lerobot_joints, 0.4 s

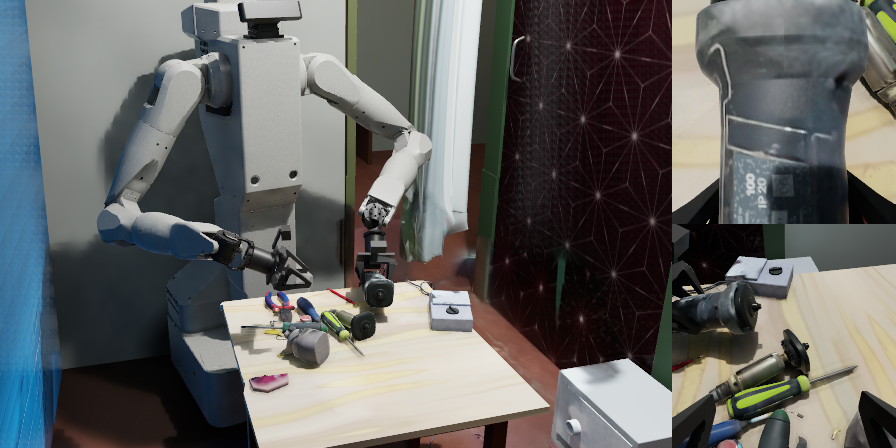R joints 0 -31 16 107 -11 -22 51, 506 -85 170, 34 85 -40, 93 -37 0, 89. L joints 3 55 -45 -117 60 32 -26, 443 161 59, 58 -31 -75, -44 -90 3, 64. Camera 1925 -765 881, -83 45 -34, 48 88 0
{"right_j1.pos": 0.4, "right_j2.pos": -30.9, "right_j3.pos": 16.1, "right_j4.pos": 107.0, "right_j5.pos": -11.0, "right_j6.pos": -22.1, "right_j7.pos": 50.7, "right_grip.pos": 99, "left_j1.pos": 2.8, "left_j2.pos": 54.7, "left_j3.pos": -44.7, "left_j4.pos": -117.4, "left_j5.pos": 60.4, "left_j6.pos": 32.0, "left_j7.pos": -26.2, "left_grip.pos": 71}

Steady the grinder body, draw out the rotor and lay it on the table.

{"right_j1.pos": -10.9, "right_j2.pos": -30.9, "right_j3.pos": 24.0, "right_j4.pos": 98.4, "right_j5.pos": -10.9, "right_j6.pos": -17.2, "right_j7.pos": 63.4, "right_grip.pos": 99, "left_j1.pos": 5.9, "left_j2.pos": 62.3, "left_j3.pos": -46.1, "left_j4.pos": -117.9, "left_j5.pos": 51.2, "left_j6.pos": 24.9, "left_j7.pos": -7.4, "left_grip.pos": 25}
